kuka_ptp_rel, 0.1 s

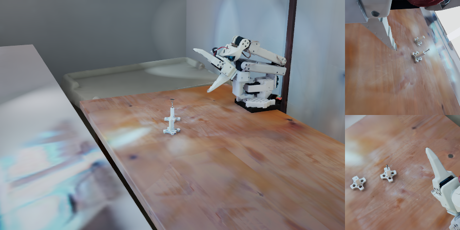R joints 4 -102 78 75 2, 136 -11 75, 62 -5 -79, 78 -8 62, 115. Camera 632 1023 409, -33 -88 -35, -93 36 0

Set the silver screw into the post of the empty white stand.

PTP_REL {A1 -0.46, A2 5.89, A3 -3.61, A4 -2.20, A5 -1.63}
